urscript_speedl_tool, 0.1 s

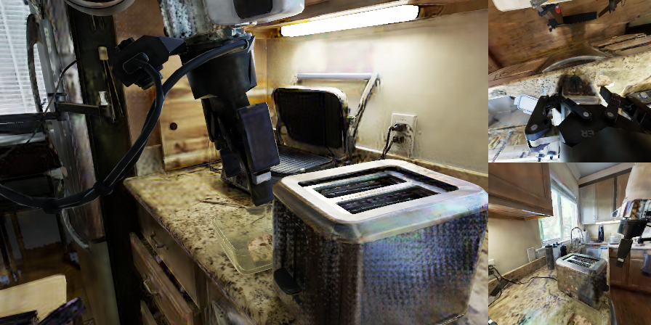R 0 135 334, 17 98 6, -36 0 93, 88. Camera 361, -1 30 96, 100 3 0

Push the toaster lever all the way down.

speedl(in_tool([0.000, 0.000, 0.000, 0.00, 0.00, 0.00]), a=5)
rq_move(1)
